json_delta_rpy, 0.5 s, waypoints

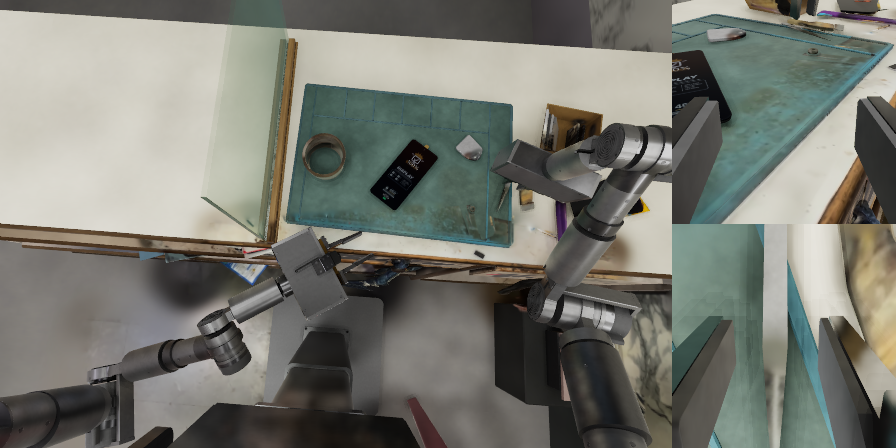R 510 -388 287, 16 -7 -98, -37 -93 0, 24. L 342 -67 326, 53 -84 -15, -85 -53 -1, 40. Camera 250 -24 997, 20 1 -98, 8 -100 0

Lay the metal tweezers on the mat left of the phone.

{"right": {"position": {"x": -2.9, "y": -0.4, "z": -20.0}, "rotation": {"roll": -0.1, "pitch": 0.6, "yaw": -0.6}, "grip": 0.00}, "left": {"position": {"x": 0.5, "y": -1.6, "z": 4.3}, "rotation": {"roll": -0.5, "pitch": 0.1, "yaw": 0.1}, "grip": 0.51}}
